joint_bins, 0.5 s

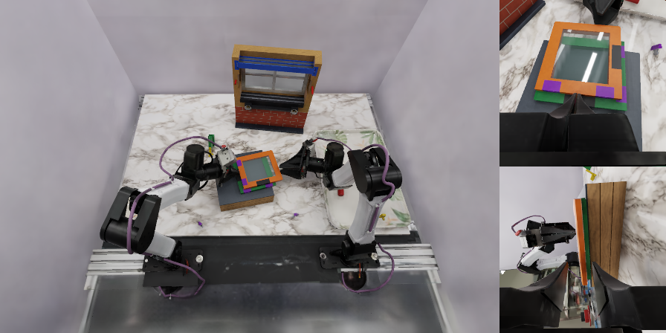R joints 7 114 36 62 -66 74, 316 -93 87, 27 96 -12, -3 -11 -99, 36. L joints -20 84 32 24 45 21, 294 83 96, 34 -88 -34, -93 -36 0, 0. Camera -167 47 949, 50 -1 -87, -2 -100 0

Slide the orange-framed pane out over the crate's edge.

137 156 141 173 133 154 109 143 107 130 98 141 138 0
